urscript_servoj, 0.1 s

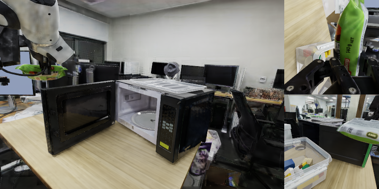R joints -6 -38 -12 -161 57 115 -26, 371 79 308, 28 78 -56, 18 53 83, 37. Camera 141 -573 363, 79 56 -23, 59 -81 6
servoj([-0.1128, -0.6600, -0.2059, -2.8102, 0.9998, 2.0013, -0.4601])
rq_move(148)

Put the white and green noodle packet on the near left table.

servoj([-0.0553, -0.6381, -0.1543, -2.8049, 0.9991, 1.9896, -0.4871])
